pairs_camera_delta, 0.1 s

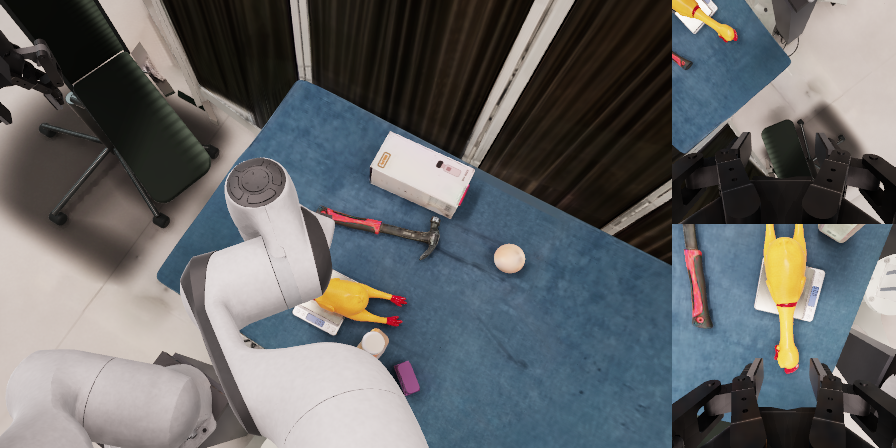R -91 62 898, 0 34 94, -25 91 -33, 42. L -403 -155 674, 0 34 94, -94 32 -11, 58. Camera 1092, 0 -34 -94

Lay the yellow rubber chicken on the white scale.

R: position x=+0 y=+1 z=-2 rotation rx=+0.0 ry=+0.1 rz=+0.0 grip=-1 | L: position x=+0 y=+0 z=+0 rotation rx=+0.1 ry=+0.0 rz=+0.0 grip=-1
